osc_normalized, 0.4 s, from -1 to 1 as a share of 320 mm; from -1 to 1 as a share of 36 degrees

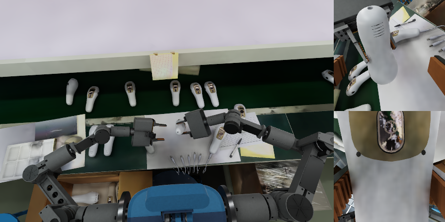R 389 -61 197, 10 77 -64, -83 -28 -48, 51. L 357 33 236, 5 -93 -36, -74 21 -64, 68. Camera 22 14 1124, 46 -1 -89, -6 -100 -2

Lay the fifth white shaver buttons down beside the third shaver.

[0.007, 0.058, 0.044, 0.269, 0.121, -0.088, 0.71, 0.015, -0.004, 0.046, -0.097, 0.198, 0.112, -1.00]
